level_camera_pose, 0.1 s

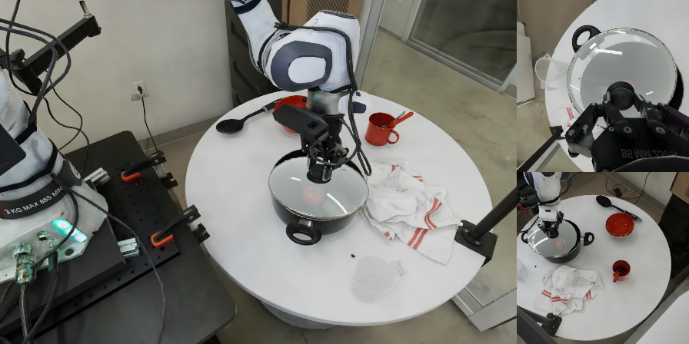R 132 535 474, -1 97 -22, -56 18 81, 46. Camera 690, -2 75 66, 100 3 0
R533634368499597478444518581046

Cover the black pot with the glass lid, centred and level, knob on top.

R533633369499598479444517581005
